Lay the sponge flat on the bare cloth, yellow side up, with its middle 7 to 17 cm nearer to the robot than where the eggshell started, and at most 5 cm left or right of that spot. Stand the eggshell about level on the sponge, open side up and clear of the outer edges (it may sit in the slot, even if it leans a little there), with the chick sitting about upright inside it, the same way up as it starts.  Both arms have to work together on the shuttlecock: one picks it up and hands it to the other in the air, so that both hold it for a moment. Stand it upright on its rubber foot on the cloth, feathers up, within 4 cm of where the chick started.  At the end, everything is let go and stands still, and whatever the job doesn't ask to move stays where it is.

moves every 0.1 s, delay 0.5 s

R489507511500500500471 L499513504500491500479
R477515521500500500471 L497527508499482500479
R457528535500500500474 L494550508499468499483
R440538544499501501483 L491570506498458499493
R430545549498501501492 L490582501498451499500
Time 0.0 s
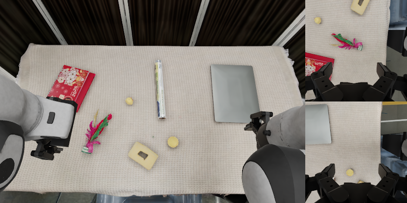C569 R565632266502600502492502400085e554551147 L439632276498600504491504400085e430551155

R427548551497501501500 L489586497498448498500
R427549552497501502500 L489586495499447498500
R428549553497501502500 L489584494499447498500
R428548553497502502500 L489584492499447498500
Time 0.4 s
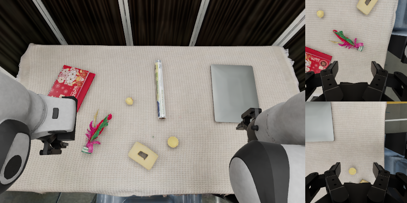C569 R559636271503600504493504400060e554549152 L438638278498600504510504401064e431550158

R427548554497502502500 L489584491499447498500
R428548554498502502500 L491573488499454498500
R429549554 L493562485499462498500
R430550554 L496541489499475498500
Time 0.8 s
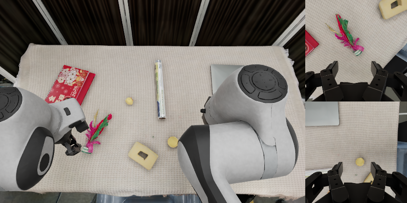C569 R539648284503600503494504400056e553543171 L435661277498600501558502418064e436545170

R429551554 L498524494500486499500
R429551554 L499511498501492500500
R428551554 L499505500501496500500
R429551553 L499504500501497500500
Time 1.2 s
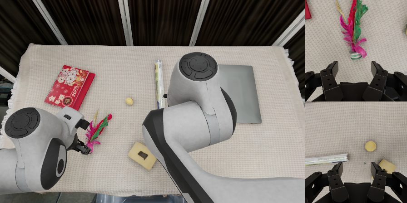C569 R518661298501600502493502400056e550544196 L432683274499600500590501455064e438542187

R430551553499501500500 L499504499
R444545543 L499504499
R457539534 L499504498
R477526522 L500503498
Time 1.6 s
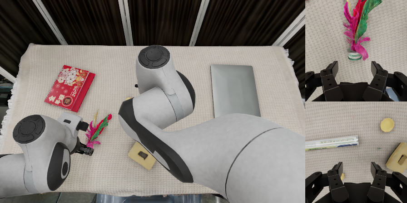C569 R498674311501600501493501400056e546552219 L431690272500600499595500469064e437542195

R491514514499501497500 L500502499
R499505509499501497500
R503500505499501497500
R503500503500501497500
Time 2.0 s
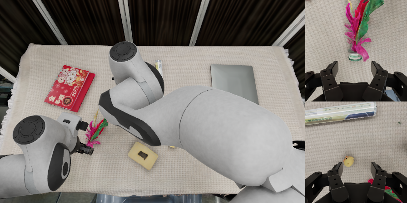C569 R478686322499600501493501400056e539564236 L431690273500600500596500471064e437542196

R503501501500501497500
R502502500
R501503500
R500502500
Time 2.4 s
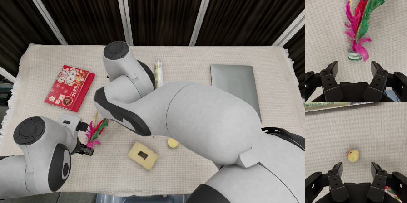C569 R474691326498600500493500400056e536571242 L431691272500600500596500471064e437542197

hold
hold
hold
hold
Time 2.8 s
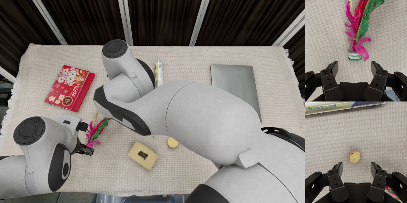C569 R474691327500600500492500400056e535571242 L431691272500600500596500471064e437542197

hold
hold
R500500500500492500500 L500510504
R500500500499485500500 L500520507500499500500
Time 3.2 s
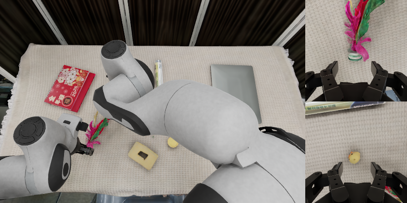C569 R474691327501600500492500400056e535572242 L431691272500600500596500471064e437542197

R499500501499472500500 L500532506
R498500502499462501500 L500540504
R497500502499456502500 L501540502
R497500503498454502500 L502537501
R496503506498453502500 L502528501
R494506509498454502500 L500521502
R493521509498464502500 L498513503
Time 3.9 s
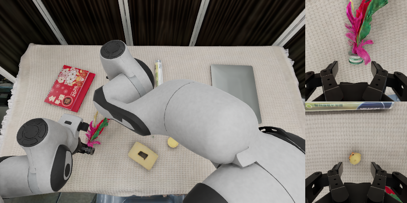C569 R475691327502600501507501400056e535572242 L431695273499600501596501472064e435543203

R492534508498475502500 L498507503
R494539502498485502500 L498504504
R495538499499491503500 L499502503
R495528498500494504500 L498502503
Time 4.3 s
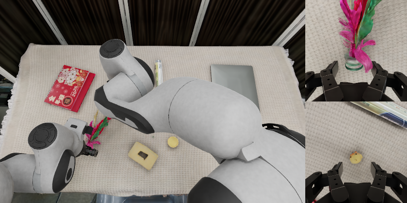C569 R475692329503600501549500413056e537574244 L432704272500600500596500472064e431545215

R496518498501496504500 L498502503
R497507500501496504500 L499502503500500500460
R498501501502497504500 L500502502500499500460
R498499502502497503500 L501502501500500500460
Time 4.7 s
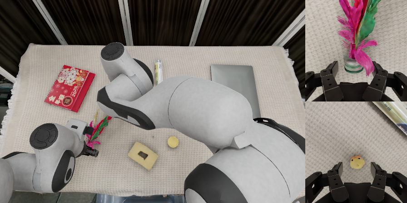C569 R475700330504600500568497427056e537579248 L432706272500600500596500473064e430547219

R499498502502497503500 L502501500500500500460
R499499501502497503500 L502500500500500500460
R499499501501497503500 L502500500500500500469
R500499500501498503460 L501492496500500500470
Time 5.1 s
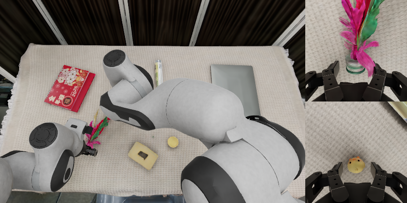C569 R474706329503600499569497428056e536582250 L431706273500600500596500473055e429547219

R501500498500498502460 L501484492500500500470
R500500496500499501460 L501467492500500500470
R499499496500500501460 L497451490
R498498496500500501466 L493445493
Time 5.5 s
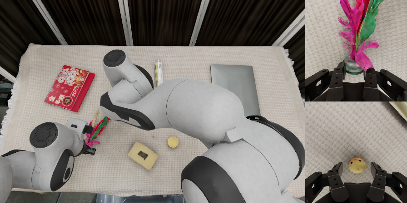C569 R474706329502600500570498429056e536582250 L431707273500600500596500473030e429547220

R499497497499500500474 L492445496
R502487493499500500474 L495460494
R505476490499501500474 L497475491
R519464480 L499488488
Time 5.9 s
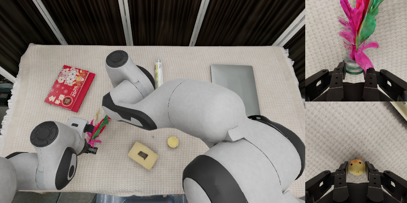C569 R474707330501600501571500430030e537582251 L433704274502600500597498475030e431546216

R531456470 L499495487
R547462457 L500497487
R557471447 L500497488
R565483438 L500496490
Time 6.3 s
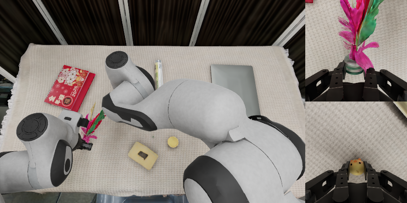C569 R473706329500600501572501430026e538581250 L431691276500600501597500475030e436543200

R568491432 L499496494
R569494429 L498496497
R569494429 L498498499
R567493432
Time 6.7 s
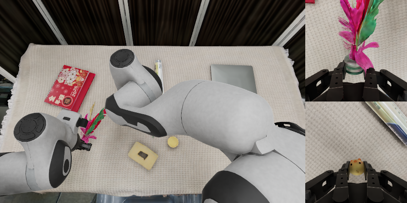C569 R481696323500600501572500430026e543571243 L431690275500600501597500474030e437542197

R566492435
R555495447 L499502501
R544497457 L499502501
R524496475 L499502501
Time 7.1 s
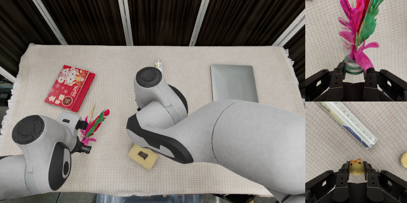C569 R500695305500600499572499430026e550558231 L432689273500600500596500473030e438542194

R509495489 L499502501
R499493500 L500502501
R495493506 L500502501
R494493508 L501502501
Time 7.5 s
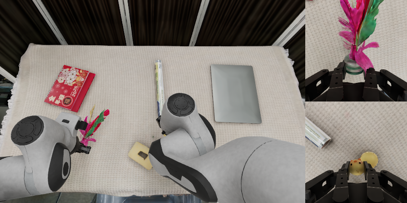C569 R519696286500600498571498430026e553549217 L431688273500600500596500473030e439542193

R495494508 L501501502
R495495507 L500500502
R496496506 L500500503
R497497504 L500499503
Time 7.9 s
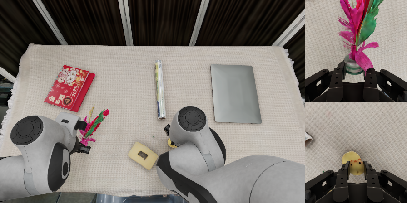C569 R525697279502600499571498430026e553547211 L431689272500600500596500473030e439542193

R498499503 L500499503
L500500503
hold
hold
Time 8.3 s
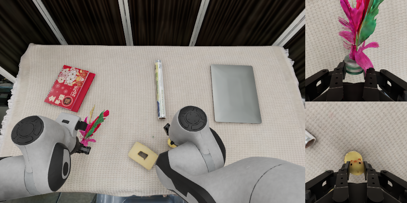C569 R524696280501600500571500430026e552547210 L431689272500600500596500473030e439542194

R500502499
R500502499
R500501499
R500501499
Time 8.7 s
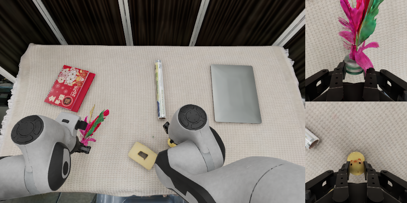C569 R523695282500600501571501429026e552547210 L431689273500600500596500473030e439542194

R500501499
hold
hold
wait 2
R496509502 L503499507502507500490
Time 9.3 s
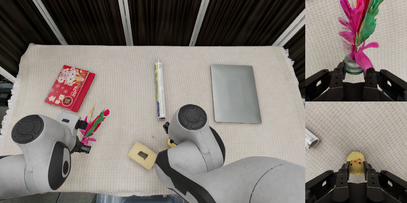C569 R524695282500600501571500429026e552547210 L431689273500600500596500473030e438542195

R493518503 L506499513505515499490
R494522502 L512499525508526496490
R497524502 L519499533510534494490
R499520502 L523499539511540491490
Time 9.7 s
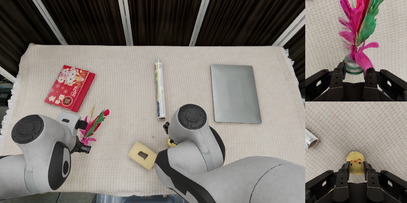C569 R524695281500600500571500429026e552547210 L431689273500600500596500473030e438542195

R500515502503501501490 L525500542511542490490
R500509503503501501490 L526501544511543488490
R499504503504501500490 L527501547512544485490
R499502504504501500490 L529501550513543480490
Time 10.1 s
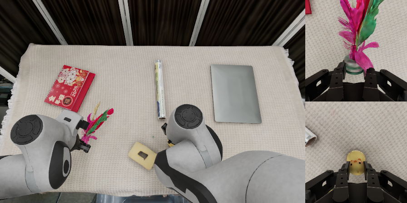C569 R522697281501600499572498430026e553548213 L432688276501600504592501461030e438542195

R499501504504502500490 L532500552512543475490e494512553
R499501504503502500490 L536498556512541468490e491517559
R500501504503502500490 L537496559513539463490e486523568
R500501503 L534495561512533458490
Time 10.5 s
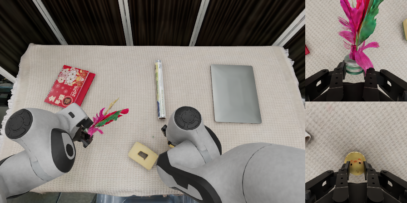C569 R522703280500600497572498431026e554550218 L437687288515598514567500426030e434543203

L530497559509527456490
R500501499501500501526 L528498555506522455490
R500500498500500501526 L528498553504520454490
R500499498500500500526 L529497552501518453490
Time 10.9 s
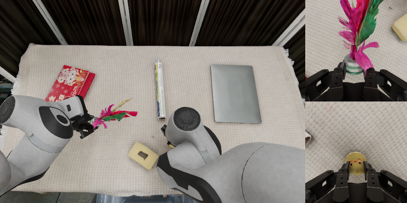C569 R522703281501600498572498430026e554550219 L444687299540591513534499406030e432546215

R501499498500500500519 L530496552500518453490
R503489493500500500510 L527495547499515459490
R504479488 L524495541498513465490
R505460487 L518493529499509477490
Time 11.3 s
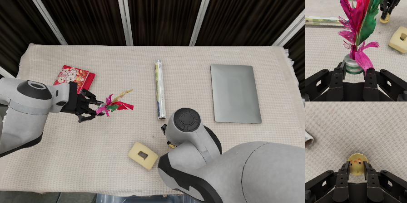C569 R522703282500600500571500430030e554550219 L451685313575565504506498400030e425555235

R507442487 L513489520500506485490
R503422495498498500500 L509484513500504491490
R498409503496498501500 L508480508500503494490
R481412523491498507500 L508479505500503495490
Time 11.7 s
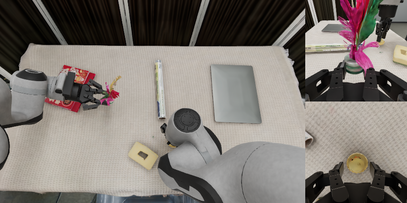C569 R522703281500600500571500429053e553550218 L456686324595530490491498400030e415574255

R464420541487499512500 L508480503500502495490
R446445559482499519492 L507484503499502496490
R436470572477499524492 L505490501
R431492577474500528495 L503495500
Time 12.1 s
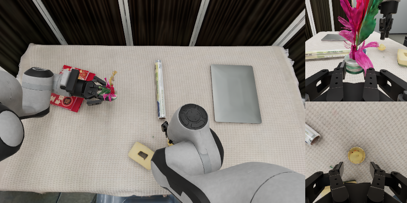C569 R522690280498600499569501428053e551546206 L458689329597518486486499401030e411587262

R429506579471500530500
R429510580471500531500
R428507580472500531500
R428502578473500531500
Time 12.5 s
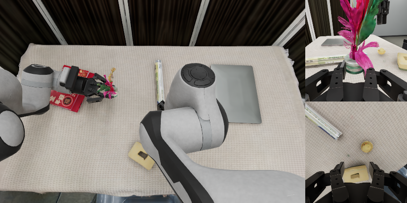C569 R514666292490599492568500427047e550545199 L460685330598514484484501401030e411587262

R443497560480500524500
R447491560483501522500
R459485547487501518500
R462482542487501517500
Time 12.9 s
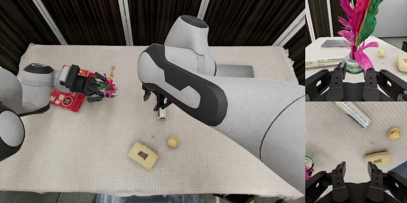C569 R497666312468590470567499425045e555557228 L460684330598513483483500401030e411587262

R463484539487500517500
R471486529490500514500
R480488521493500511500
R488489512495500509500
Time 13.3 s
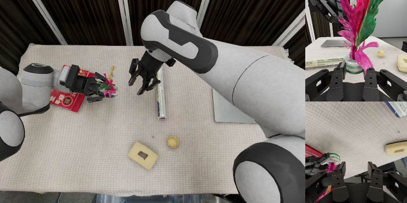C569 R482670328450574455566499425045e556580252 L460684331598513483483500401030e411587262

R493485507497500508500e496521505
R495482503497499507500
R496481500498499507500
R495481499498499506500e501504501
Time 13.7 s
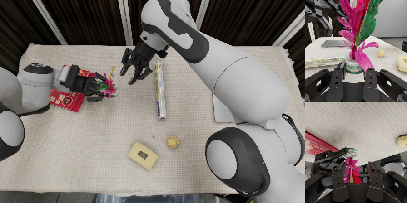C569 R474669337444566450565498424045e551597260 L460684331598513483483500401030e411587262

R496485499498499505500
R498490499498499504500
R500496500
R501500501e502498500
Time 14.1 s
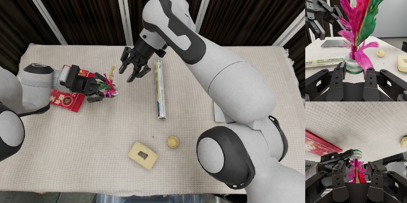C569 R472670340441563449564498424045e548605262 L460684330598513484483499401030e411587262

Re503496499
Re502494499
Re502492499
Re502491498
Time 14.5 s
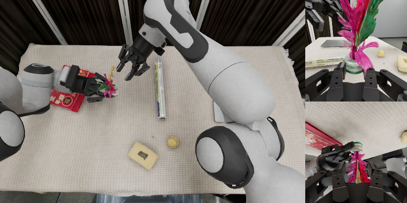C569 R471666339440560447565499424045e548607263 L460684330598513484483499401030e411587262

Re502491498
Re502491498
Re502491498
R491508494
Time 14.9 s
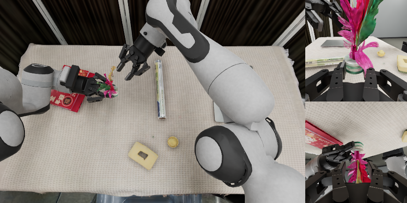C569 R471666340438558447565500424045e548608263 L460684330598513484483499401030e411587262

R482514490
R475521482
R471527477502500499500
R476526476
R483521476503500499500
R492513481503501499500
R498507485503501499500
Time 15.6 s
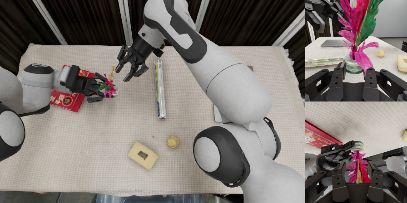C569 R468667338439558446566499425045e547608263 L460684330598513483483499401030e411587262

R503502489503501499460
R505500492503500500460
R504500495503500500460
R503501496503500500468
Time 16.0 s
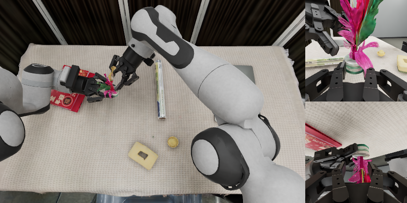C569 R460674333439558446566499425045e545606262 L460684330598513483483499401030e411587262

R502501497502501500477
R501502497503501500486
R501502498502501500494
R501502497 L501501498
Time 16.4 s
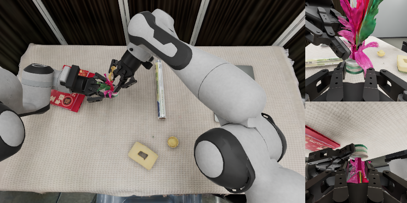C569 R459676330439558446566498425028e546602261 L460684330598513483483499401030e411587262

R500503497 L500501498
R499503497 L500501498
R499502497 L499501499
R499502498
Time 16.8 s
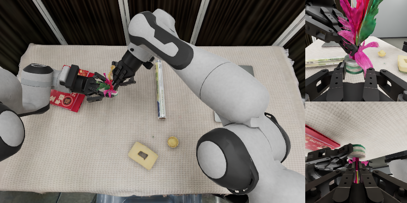C569 R460676330439559447566499425005e547601261 L460684331598513484484500401030e411587262

R498502499
R498501499
R498501499
hold
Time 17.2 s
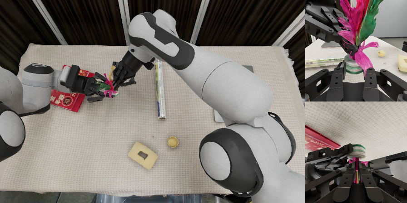C569 R460676330439560448565500424005e548599260 L461684330598513484484500401030e412587262

hold
L499499501500500501532
L499499501500500501532
L499499501500500500532
L499500501500499500523
L488499502500499500514
R501499502 L477498502500499500505
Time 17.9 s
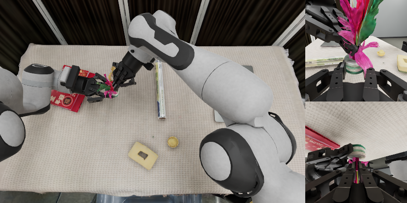C569 R460676329439560448565500424005e548598260 L461684330598513484483500401030e412587262

R509508507 L457495506
R517518512 L442491509
R524534513 L443490510
R530548512 L451491510498501497500
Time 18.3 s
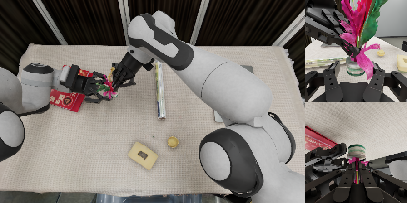C569 R460676329439559447565500424005e548599260 L460683330598514483483500401060e411586262

R526556506 L472497507498502497500
R520558501 L490502504498503496500
R513548498 L501504502498503496500
R508537498 L504504501498503497500
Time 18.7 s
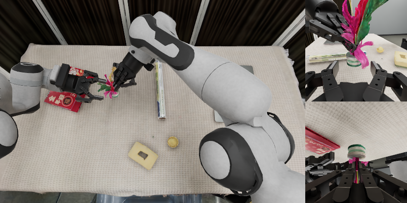C569 R461678330438559448565500424005e548601261 L449682332598517486485501401062e408587261

R507523499502499498496 L503503501498503497500
R507514500503499498496 L503501501498503497500
R507507501503499497496 L502501501498502498500
R507505502503499497496 L501502501
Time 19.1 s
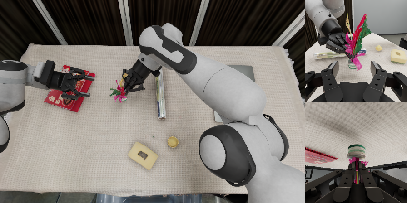C569 R468694331438558447565499424005e550608263 L438680334598517487486501401062e404588260

R507504501502500497496
R507504501502500497496
R507504501502500497496
R507504501502500497496
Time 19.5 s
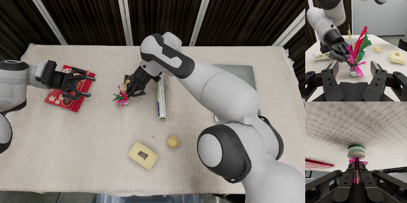C569 R469701329437557446565500424005e551612264 L439680334598515485485501401062e403590261

R507504501502500497540
R507503500502499497540
R506503499501499498539 L507500486501502507523
R502499497500499499531 L515500473503504513523
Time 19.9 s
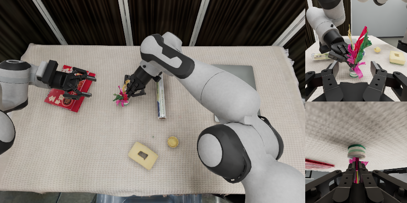C569 R469701329438557447565500424005e551612264 L440681334598514484484500401062e403592262

R506493502500500500522 L528500452506507525519
R513489507500500500513 L539499435509508534510
R523485516499500500505 L546496421513509539500
R531482522 L548493410515510541500
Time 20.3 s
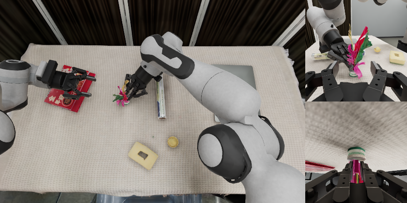C569 R470702330438559448565500424016e551612264 L439681334598514484484500401062e403592262

R532480527 L546493403517511541500
R529481530 L543495399518511541500
R516489523498499502500 L541497400519510541500
R505498514497500502500 L541498403520510541500
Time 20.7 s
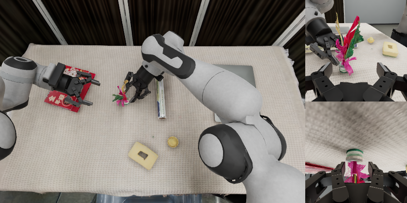C569 R473702331439561449565500424046e551611264 L446684325591535476475497403085e413579257

R498505506497500501500 L543498409522510541500
R494506501496500501500 L545498415523510540500
R494504500496500501500 L549505430525510538500
R496502500496500501500 L553511445526510536500
